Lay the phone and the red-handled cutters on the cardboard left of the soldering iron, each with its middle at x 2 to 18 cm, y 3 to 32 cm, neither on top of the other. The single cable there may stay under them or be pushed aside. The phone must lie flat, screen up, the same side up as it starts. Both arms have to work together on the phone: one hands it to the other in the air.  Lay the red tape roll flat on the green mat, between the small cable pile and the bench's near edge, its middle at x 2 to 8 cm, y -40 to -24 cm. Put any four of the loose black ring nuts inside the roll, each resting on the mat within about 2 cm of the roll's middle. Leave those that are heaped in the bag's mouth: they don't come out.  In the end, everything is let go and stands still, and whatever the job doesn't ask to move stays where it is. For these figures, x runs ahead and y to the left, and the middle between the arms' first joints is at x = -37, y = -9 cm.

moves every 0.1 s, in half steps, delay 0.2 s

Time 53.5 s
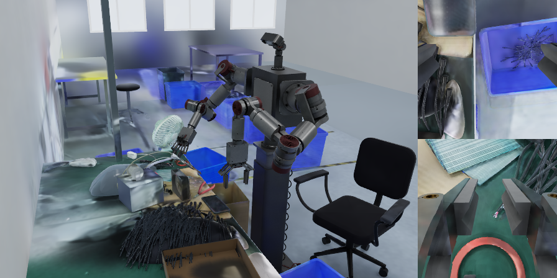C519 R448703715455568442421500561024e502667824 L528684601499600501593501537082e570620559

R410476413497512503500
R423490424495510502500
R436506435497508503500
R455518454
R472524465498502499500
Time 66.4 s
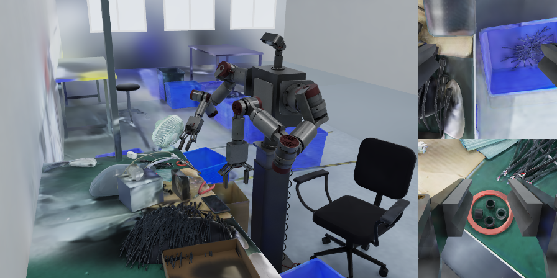C519 R464691734462569438416502554034e505666841 L528684601499600501593501537082e570620559

R502494505
hold
hold
hold
hold
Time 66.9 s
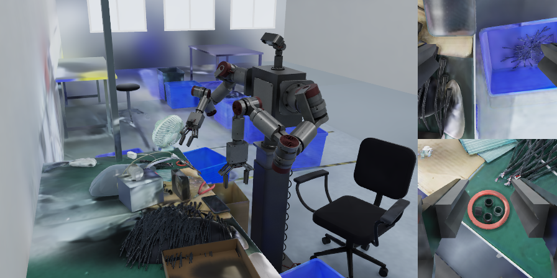C519 R465687737462568438415501553038e503665843 L528684601499600501593501537082e570620559

hold
hold
hold
hold
hold
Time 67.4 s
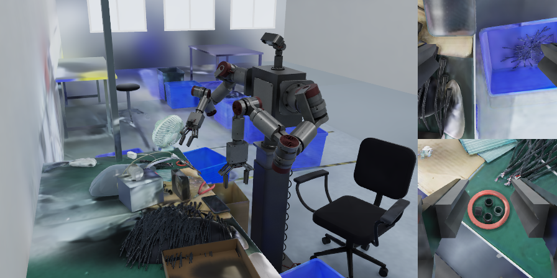C519 R465687737462568438415501553038e503665843 L528684601499600501593501537082e570620559

hold
hold
hold
hold
hold
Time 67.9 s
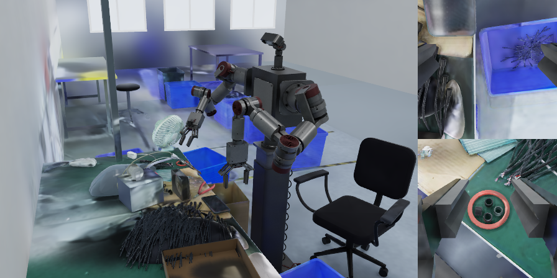C519 R465687737462568438415501553038e503665843 L528684601499600501593501537082e570620559

done
